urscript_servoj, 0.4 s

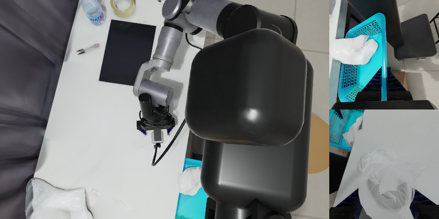R joints -47 -39 73 -107 -57 56 -118, 213 14 15, -12 48 -87, 98 22 -1, 84. L joints 51 42 -17 -81 -43 -41 109, -74 271 -59, 32 -57 -75, -90 5 -43, 12. Camera 173 74 1059, 2 -16 -99, -99 -14 0
servoj([-0.8176, -0.6822, 1.2793, -1.8738, -0.9915, 0.9796, -2.0525]) # right
rq_move(47) # right
servoj([0.8906, 0.7248, -0.2936, -1.4085, -0.7496, -0.7077, 1.9089]) # left
rq_move(226) # left

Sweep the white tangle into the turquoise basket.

servoj([-0.8749, -0.4191, 1.2796, -1.5910, -1.1837, 0.9285, -2.3472]) # right
rq_move(49) # right
rq_move(255) # left
